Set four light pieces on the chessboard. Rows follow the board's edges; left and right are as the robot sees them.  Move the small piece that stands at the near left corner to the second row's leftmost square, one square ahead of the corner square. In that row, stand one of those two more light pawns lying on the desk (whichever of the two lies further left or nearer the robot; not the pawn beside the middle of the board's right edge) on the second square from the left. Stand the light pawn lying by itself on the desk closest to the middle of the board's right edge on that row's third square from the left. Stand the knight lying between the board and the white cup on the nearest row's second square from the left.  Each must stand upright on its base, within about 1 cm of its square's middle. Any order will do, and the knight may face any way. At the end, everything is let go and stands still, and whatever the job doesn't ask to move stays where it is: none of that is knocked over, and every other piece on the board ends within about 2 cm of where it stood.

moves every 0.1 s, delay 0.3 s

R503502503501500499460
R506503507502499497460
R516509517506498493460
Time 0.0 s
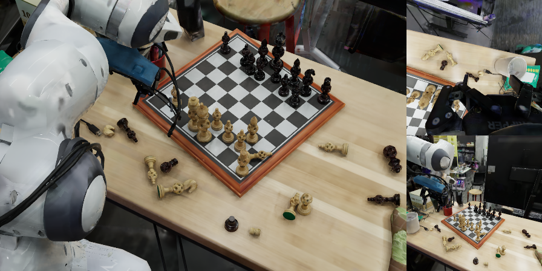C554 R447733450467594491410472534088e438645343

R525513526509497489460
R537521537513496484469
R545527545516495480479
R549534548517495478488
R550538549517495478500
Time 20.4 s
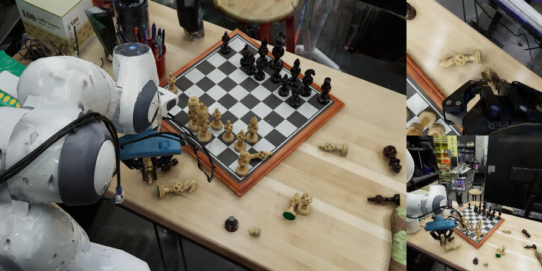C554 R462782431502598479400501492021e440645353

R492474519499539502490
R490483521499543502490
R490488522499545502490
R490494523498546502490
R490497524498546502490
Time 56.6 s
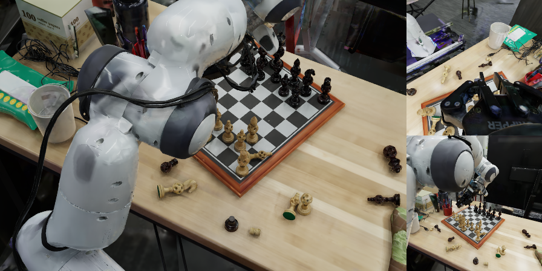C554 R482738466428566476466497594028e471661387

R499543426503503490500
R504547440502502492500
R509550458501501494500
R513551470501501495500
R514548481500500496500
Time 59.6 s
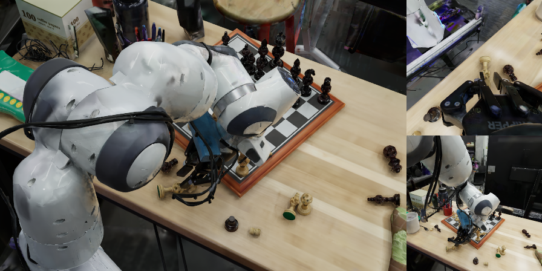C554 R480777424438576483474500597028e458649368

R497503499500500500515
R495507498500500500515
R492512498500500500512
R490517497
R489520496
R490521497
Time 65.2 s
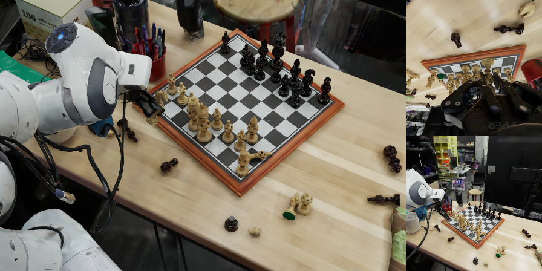C554 R468756462544586527447501585025e409652345

R508512537514493483490
R506516532512493485490
R500513525508495489490
R495508520506495493490
R489499519506496497490
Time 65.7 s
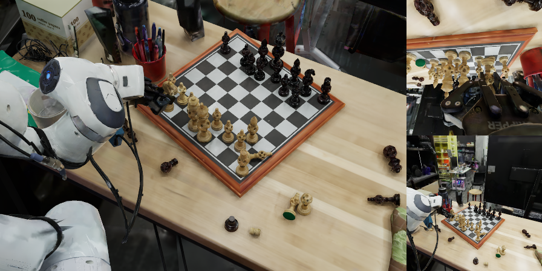C554 R475764474561566544441501580025e391664363

R485492520506495499490
R484490520506495501490
R483490520505495501490
R483490520505495502490
R483490520505495502490
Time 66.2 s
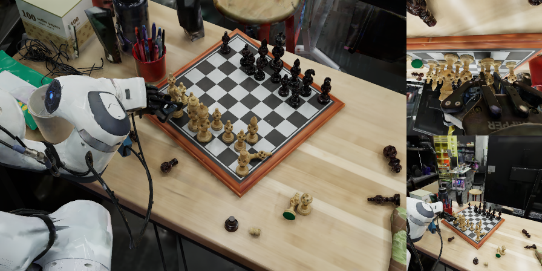C554 R478768474565561545441505581025e383673370

R485491518504496501490
R489493514503498501490
R493496509
R496498504
hold
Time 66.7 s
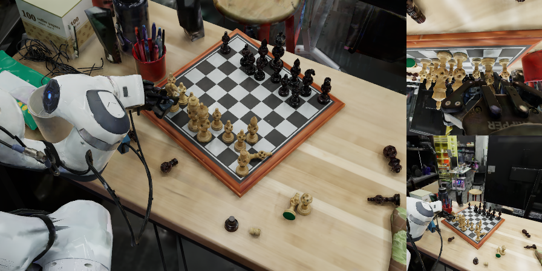C554 R475766478563560549438501579025e382673370

hold
R500501498
hold
hold
hold
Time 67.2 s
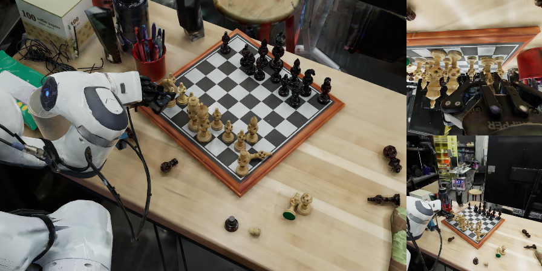C554 R473765480562560550438500578025e382674371

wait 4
R500505498
R500510498
R501514498
R503515499
R505512500
R506508502
R505504504
R504501505
R503499505
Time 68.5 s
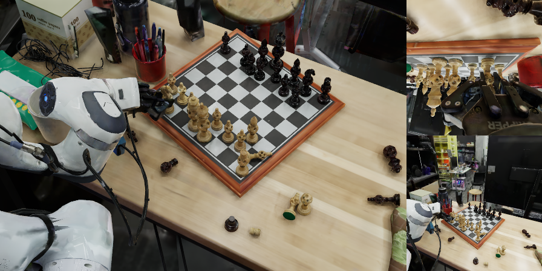C554 R473771478563561548438501579025e381676372

R502499506
R502499506
R503499505
R502499504
R501499503
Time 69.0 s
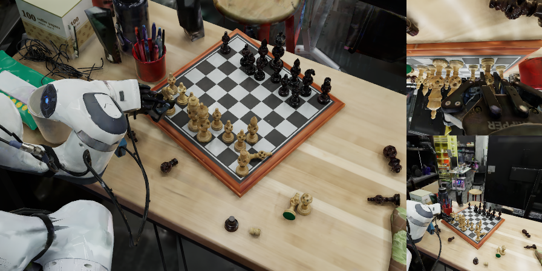C554 R473771478563560549438501579025e380677373

R499499502
R499499502
hold
hold
hold
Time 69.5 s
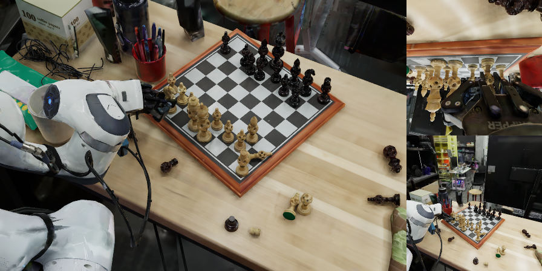C554 R474771479563560550438499579025e380677374

hold
R500499499499499500517
R500499499499499500517
R500499499500500500517
R500499499500500500509
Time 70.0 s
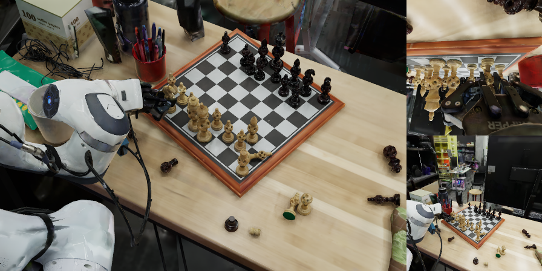C554 R473771480563560550438500578025e380677374

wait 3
R497497497
R494494494
R488483489
R483475484
R479466478
